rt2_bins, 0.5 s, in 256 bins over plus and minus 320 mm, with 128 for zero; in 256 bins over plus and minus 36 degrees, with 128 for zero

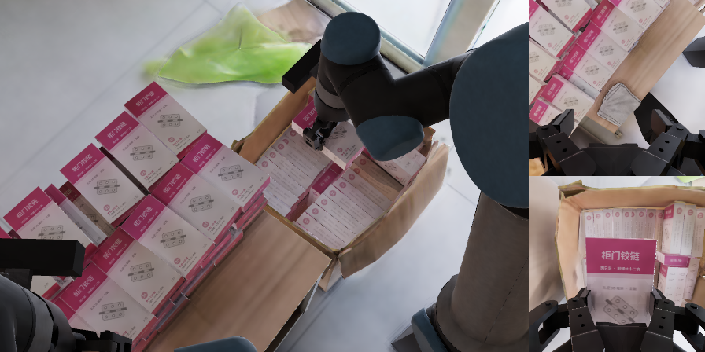R 424 -251 491, -1 0 -100, 13 -99 0, 54. L 324 251 820, -3 1 -100, -67 -74 1, 85. Camera 157 132 1462, 27 -23 -94, -65 -76 0

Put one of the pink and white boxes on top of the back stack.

0 154 153 159 129 128 132 211 128 128 128 128 128 128 0
